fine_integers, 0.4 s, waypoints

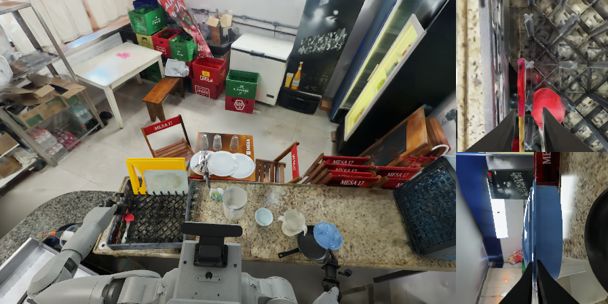R 285 -639 205, 97 -24 -8, -8 1 -100, 5. L 480 652 122, 31 6 -95, 7 -100 -4, 27. Camera -52 -39 1439, 64 1 -77, 5 -100 3
28522,-63908,20522,-11429,14455,-13432,470,48021,65222,12225,-30502,-1032,-4896,2744

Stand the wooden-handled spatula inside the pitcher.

28490,-64032,20272,-11395,14418,-13363,0,48612,65443,12907,-30339,-1066,-5249,2891
